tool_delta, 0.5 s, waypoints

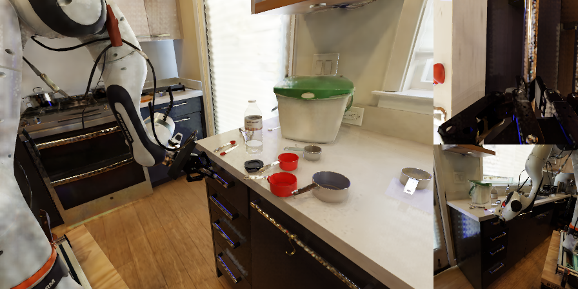R -52 449 714, 78 62 12, -55 76 -35, 17. Camera 372, -3 41 91, 100 8 0

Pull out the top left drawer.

R523564429500500501483
